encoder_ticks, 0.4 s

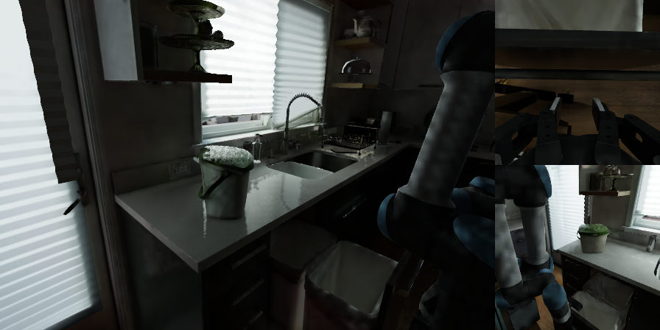R joints -283 -77 154 -163 -79 -112, 115 -299 -49, 20 2 -98, 13 -99 1, 38. Camera -34 624 479, 75 -59 -30, -62 -79 3
-1177,1168,3805,190,1150,778,38

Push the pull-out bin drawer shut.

-1152,1258,3809,96,1152,802,38
